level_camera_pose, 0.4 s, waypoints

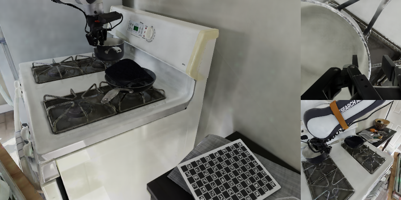R -252 309 975, 2 100 5, -40 5 -91, 42. Camera 447, 2 53 85, 100 -3 0
R437577494502600505460505409042

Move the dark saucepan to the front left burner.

R438579494503600507460507409002
